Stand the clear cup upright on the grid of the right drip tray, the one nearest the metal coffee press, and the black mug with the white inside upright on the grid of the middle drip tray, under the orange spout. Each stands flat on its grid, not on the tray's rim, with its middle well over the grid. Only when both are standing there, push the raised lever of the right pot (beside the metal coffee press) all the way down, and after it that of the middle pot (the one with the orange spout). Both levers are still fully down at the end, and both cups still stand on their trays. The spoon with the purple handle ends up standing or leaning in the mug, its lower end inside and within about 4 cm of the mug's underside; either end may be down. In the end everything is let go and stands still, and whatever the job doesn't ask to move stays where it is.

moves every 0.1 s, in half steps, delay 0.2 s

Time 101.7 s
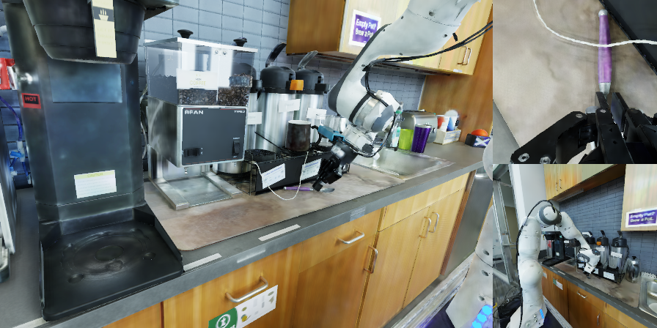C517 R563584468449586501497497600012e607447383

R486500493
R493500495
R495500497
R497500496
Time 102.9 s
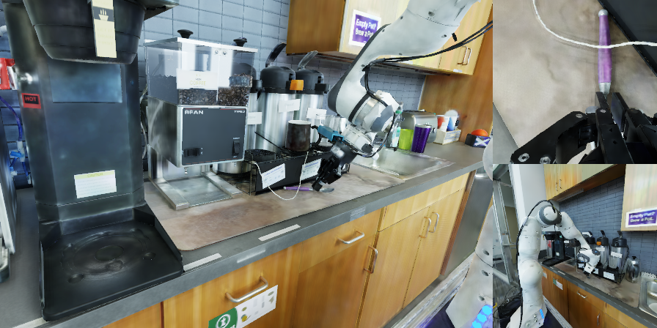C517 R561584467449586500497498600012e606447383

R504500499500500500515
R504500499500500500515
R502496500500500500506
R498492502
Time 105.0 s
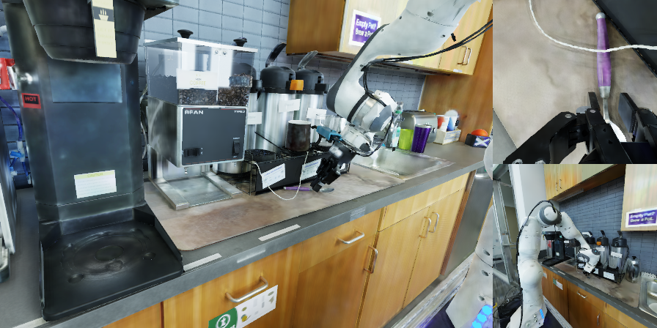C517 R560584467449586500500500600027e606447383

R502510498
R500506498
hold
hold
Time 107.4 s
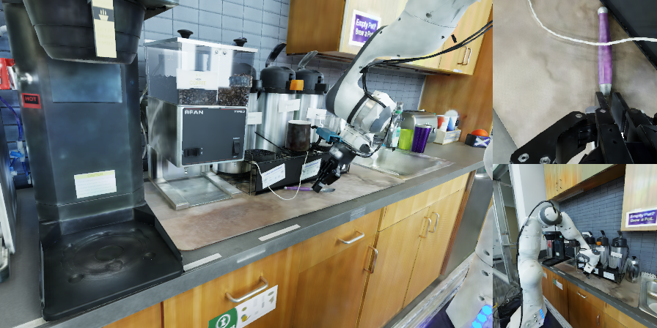C517 R562585467452588500500500600012e606447384

R506478499
R502480498
R501480496
R501480496
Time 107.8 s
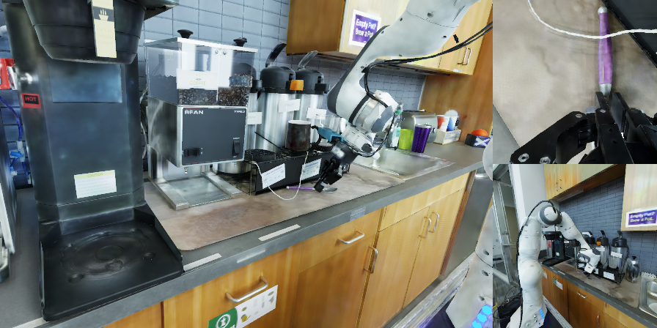C517 R563585468452588500500500600012e606447383

R501480496
R501482496
R499486494
R499492494
R497498496
hold
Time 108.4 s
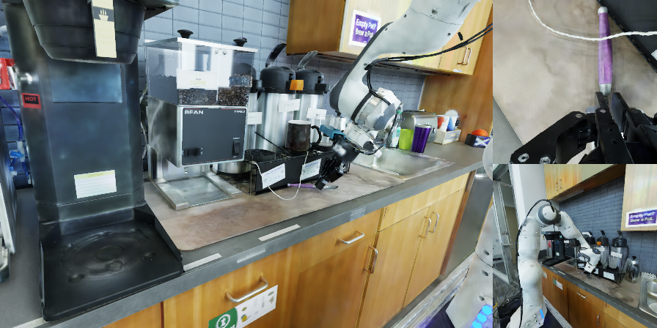C517 R563583467451587501500500600012e607447382

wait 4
R500502502
R501502504
R501502504
R501502504
R498502502
hold
R511500504
R524498505
R539496508
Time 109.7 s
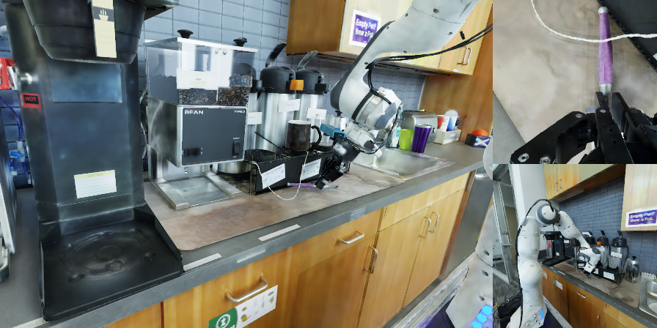C517 R563582467451587500500500600012e608446382

R547494509
R555490509
R560488512
R561482510504496501490
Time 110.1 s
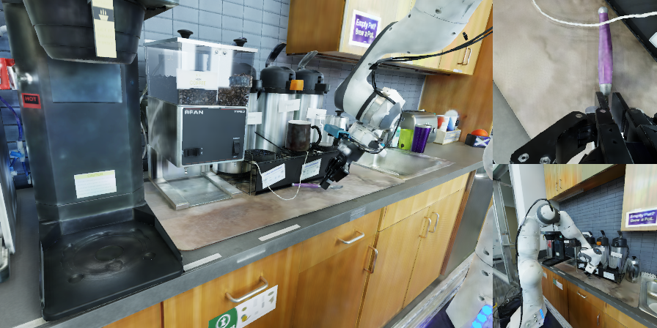C517 R569583468452588500501501600012e609446382

R560476506506494501490
R549458492514484491490
R542444475523476483490
R521428471530470475490
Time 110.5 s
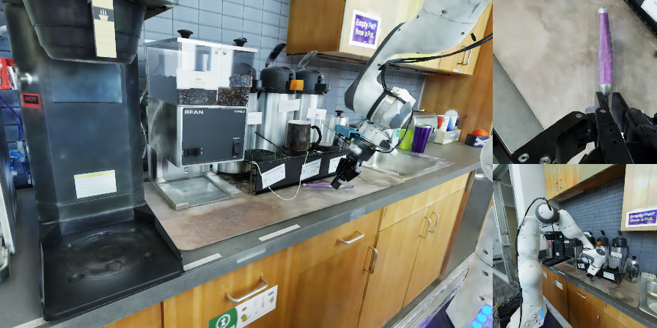C517 R579582470454589500499500600012e612445380

R505420473533470473490
R482414481537472470490
R467414490537472470490
R463416498537472470490
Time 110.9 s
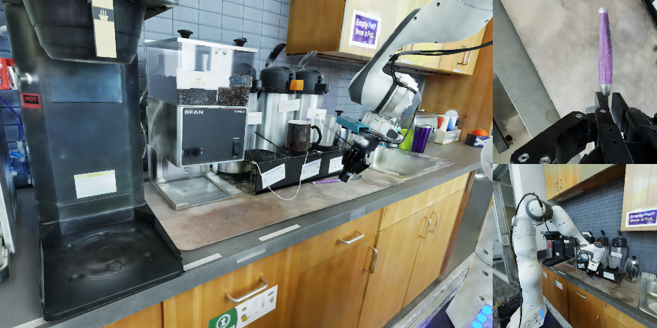C517 R582573467467594504482489598012e615443371

R464418501537472470490
R466418505537472470490
R469420507537472470490
R471420508537472470490
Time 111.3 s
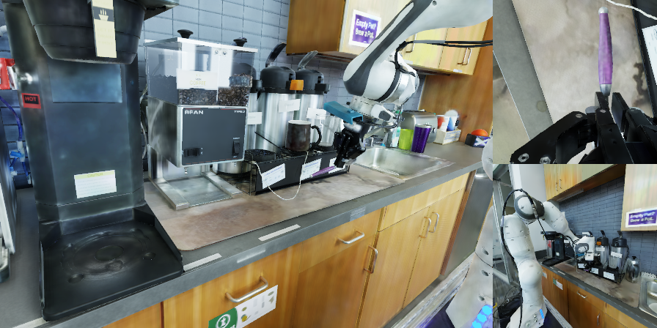C517 R576561468482597515464479591012e618441360

R471420510537470470490
R469420510537470470490
R468420513537470470490
R468418513534470468490
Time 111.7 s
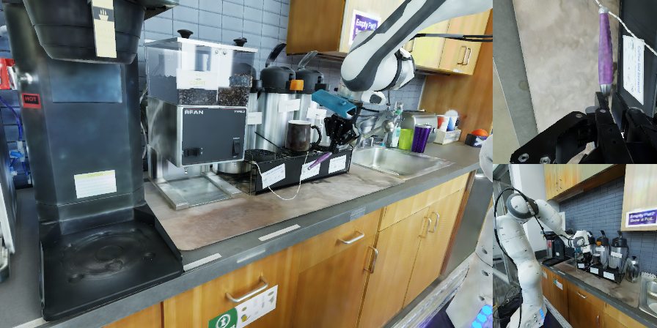C517 R571550469496595529446473580012e618441352

R466418515534470468490
R466416515532470469490
R466416515532470467490
R466416515530470465490
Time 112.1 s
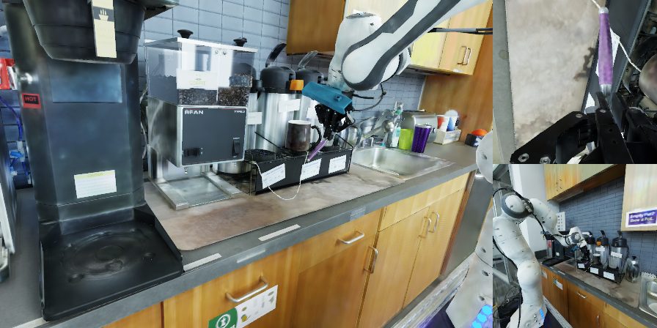C517 R565539470505589546430470565012e618441346

R466414513530470465490
R466414513532470465490
R466416513532470465490
R466416513531472463490
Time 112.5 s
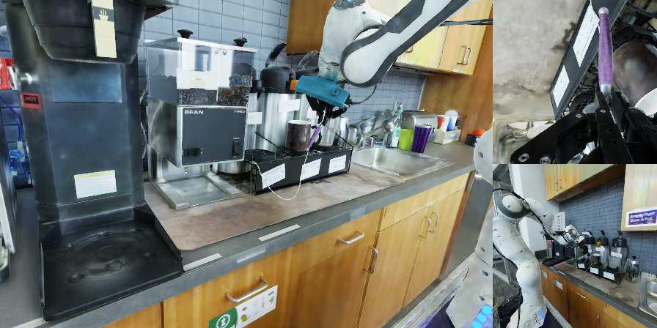C517 R560527472510579560416475548012e616441341

R464416512529472463490
R462416512529472463490
R462416512531470463490
R462418512531470463490
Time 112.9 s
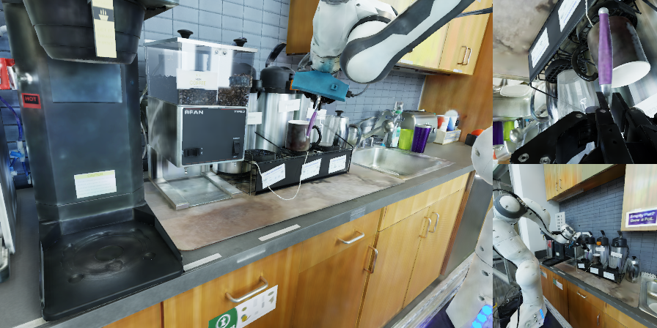C517 R555516474513566574406484531012e615442336

R462418512531468461490
R471442508521476473490
R478466504511484483490
R484484503504490491490
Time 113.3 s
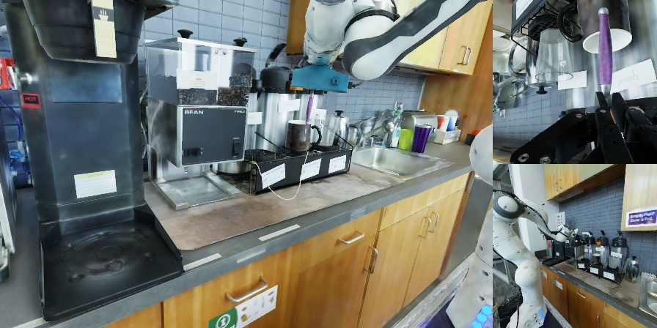C517 R550504476513552585402496518012e614443334

R486492503501492494490
R486494503501492494490
R486494503501492494490
R488494502501494496490
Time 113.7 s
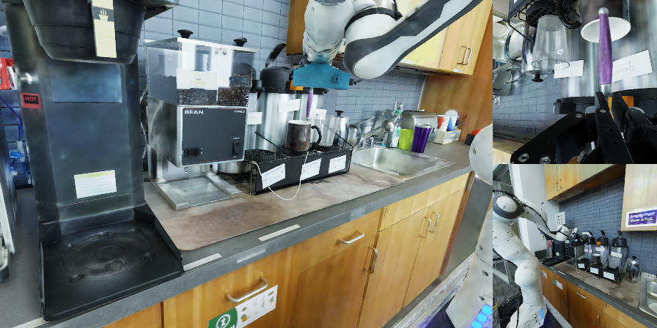C517 R550503476513550586401499516012e613443333

R492496502
R496498501
hold
hold
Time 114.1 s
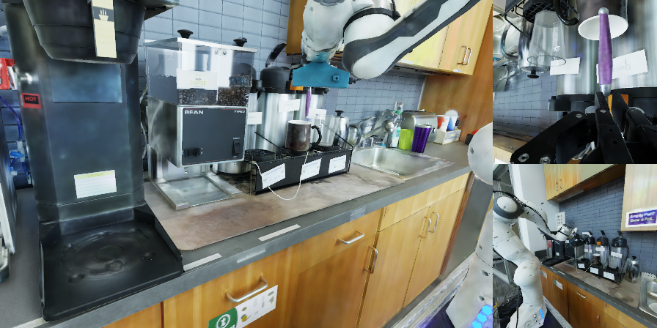C517 R549502476512549586401501513012e612443332

hold
R503492524502500500490
R506482550504500499490
R508480576506500499490
R505484593506500501490
